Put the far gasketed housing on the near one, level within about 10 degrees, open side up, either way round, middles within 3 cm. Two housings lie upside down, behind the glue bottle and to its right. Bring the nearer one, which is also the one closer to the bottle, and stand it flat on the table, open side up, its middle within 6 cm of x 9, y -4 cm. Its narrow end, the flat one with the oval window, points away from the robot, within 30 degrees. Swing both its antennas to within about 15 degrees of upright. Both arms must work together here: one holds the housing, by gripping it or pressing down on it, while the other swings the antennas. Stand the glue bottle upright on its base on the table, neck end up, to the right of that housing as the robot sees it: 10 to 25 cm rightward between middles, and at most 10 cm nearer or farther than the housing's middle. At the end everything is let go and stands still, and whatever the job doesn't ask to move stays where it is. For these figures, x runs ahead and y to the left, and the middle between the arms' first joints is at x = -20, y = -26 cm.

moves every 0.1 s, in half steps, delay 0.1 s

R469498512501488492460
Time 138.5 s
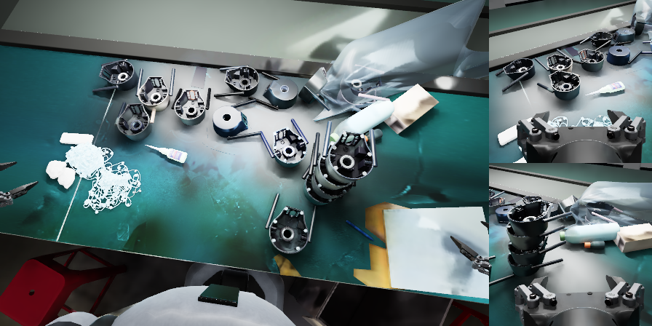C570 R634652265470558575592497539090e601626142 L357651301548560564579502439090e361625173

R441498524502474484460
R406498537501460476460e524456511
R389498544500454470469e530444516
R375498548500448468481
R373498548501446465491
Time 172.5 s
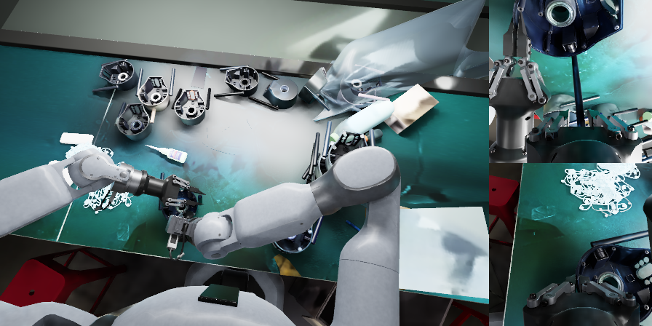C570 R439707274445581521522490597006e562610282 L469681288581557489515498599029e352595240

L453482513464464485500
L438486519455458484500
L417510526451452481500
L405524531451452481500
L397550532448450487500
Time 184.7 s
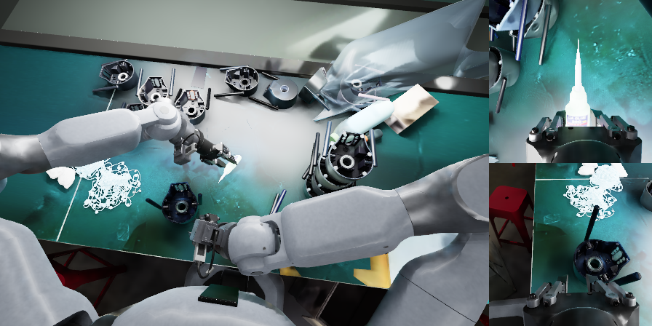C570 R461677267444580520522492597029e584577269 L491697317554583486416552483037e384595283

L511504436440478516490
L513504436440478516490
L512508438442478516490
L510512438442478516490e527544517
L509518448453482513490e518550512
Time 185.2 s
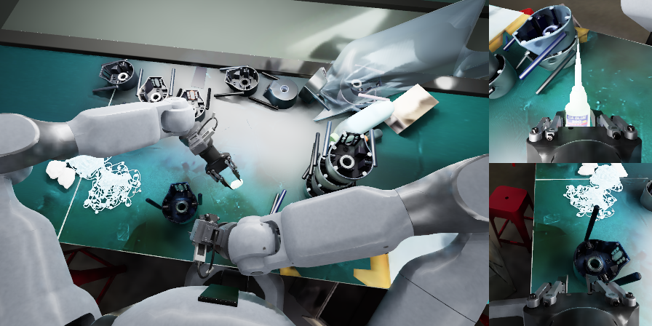C570 R461677267444580520522492597029e584577269 L494696299550572452419520445037e395596290

L511522460463486509490
L507524475477492507490
L502530488488496504490
L501524494
L499520496
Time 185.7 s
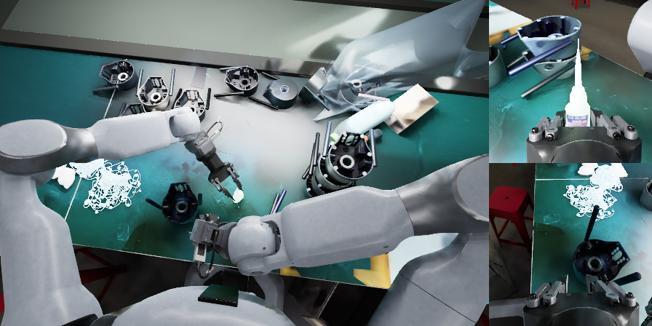C570 R461677267444580520522492597029e584577269 L496701292551562441424501435037e398604292

L502510500
L500506500
hold
hold
hold
L500502498500500500534
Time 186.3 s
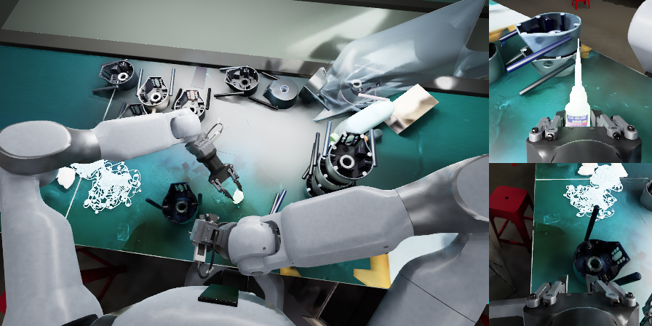C570 R461677267444580520522492597029e584577269 L496702292551562440424500435037e399606292

L500502500500500500534
L500500498500500500526
L500500500500500500508
hold
hold
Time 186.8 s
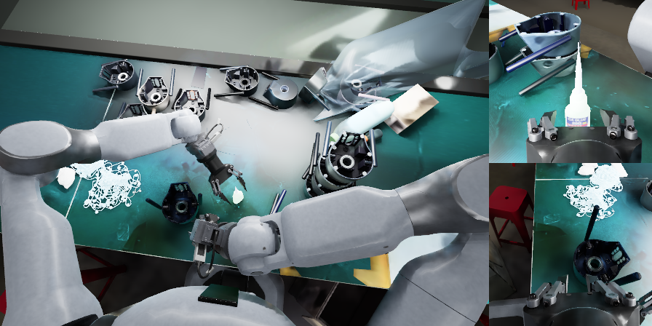C570 R461677267444580520522492597029e584577269 L496703292551562440424500435069e399606292

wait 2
L491494511500496500500
L481490523500492500500
L469484539500486500500
L464482545500482500500
L455478555502482502500
L450476559502482502500
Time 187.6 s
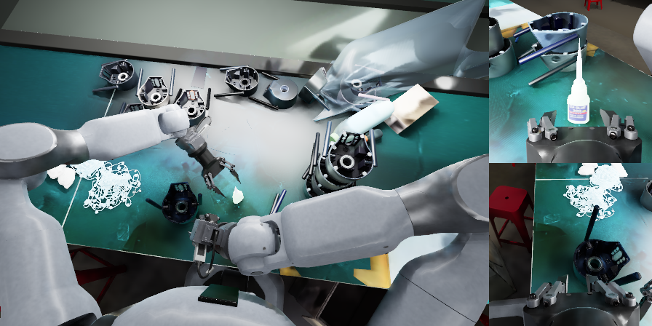C570 R461677267444580520522492597029e584577269 L490700299556562445430500428069e393604289

L447476568500480500500
L443478569500480500500
L450480563502484500500
L459480554502488500500
L478488531500494500500
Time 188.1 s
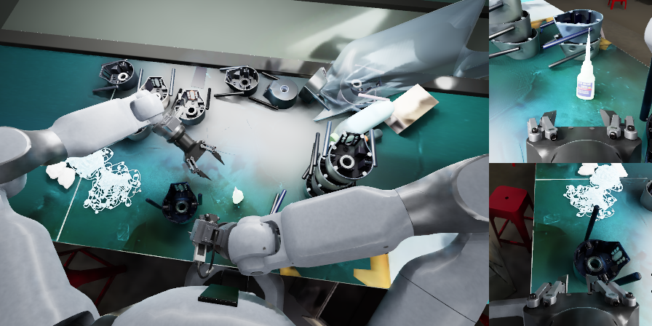C570 R461677267444580520522492597029e584577269 L478695314563562454442500419069e386602285

L492496513
hold
hold
hold
hold
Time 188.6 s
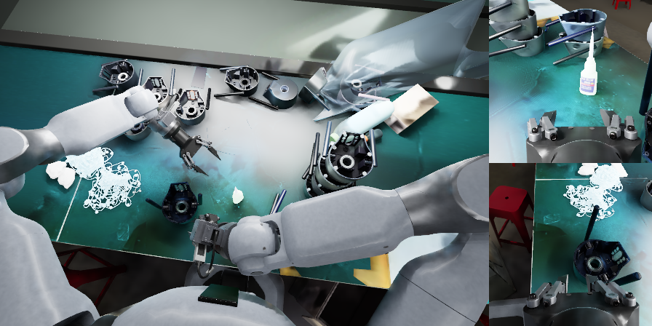C570 R461677267444580520522492597029e584577269 L476694317564563456443500418069e386602285

hold
hold
hold
hold
hold
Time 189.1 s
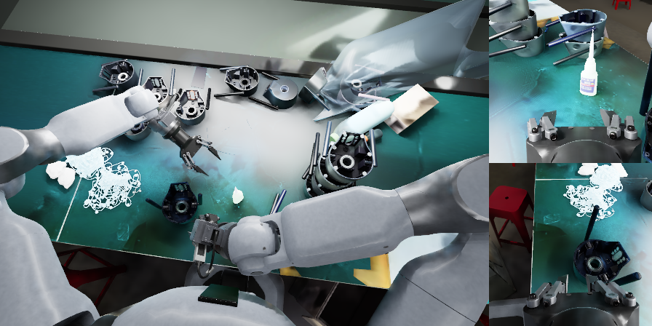C570 R461677267444580520522492597029e584577269 L476694317564562455443500418069e386602285

hold
hold
hold
hold
hold
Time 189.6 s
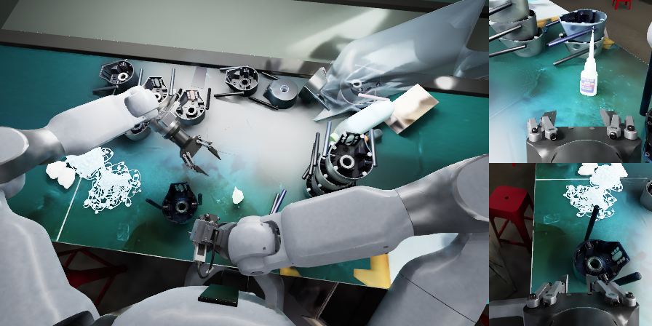C570 R461677267444580520522492597029e584577269 L476694317564562455443500418069e386602285

done
